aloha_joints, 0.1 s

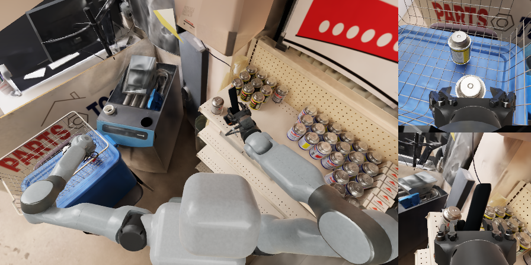R joints -62 -70 41 128 137 0 12, 541 -138 176, 87 21 -46, 40 -83 39, 53. L joints 107 12 -46 -79 -152 14 -53, 403 718 -212, 14 46 -88, 90 -42 -8, 89. Camera -13 -2 945, 47 2 -89, 5 -100 0
[1.861, 0.203, -0.797, -1.375, -2.649, 0.252, -0.919, 0.99, -1.080, -1.224, 0.722, 2.237, 2.390, 0.004, 0.214, 0.60]

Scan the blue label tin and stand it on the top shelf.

[1.913, 0.202, -0.832, -1.364, -2.649, 0.245, -0.905, 1.00, -1.080, -1.224, 0.722, 2.237, 2.390, 0.004, 0.214, 0.14]
